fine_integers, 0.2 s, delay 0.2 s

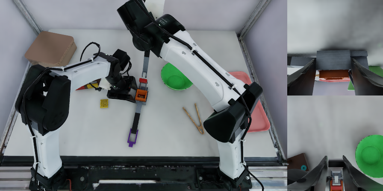R 456 -24 260, 82 -14 -55, -18 -98 -2, 20. L 344 40 28, -4 -25 -97, 98 -18 1, 58. Camera 1 4 715, 44 -2 -90, 0 -100 2
45589,-2444,26044,26953,-2628,14501,2001,34423,3973,2839,22786,18881,-2818,5809

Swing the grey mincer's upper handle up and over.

52326,-3928,22921,25207,-2527,16496,1394,34337,3961,2837,22895,18739,-2899,4434
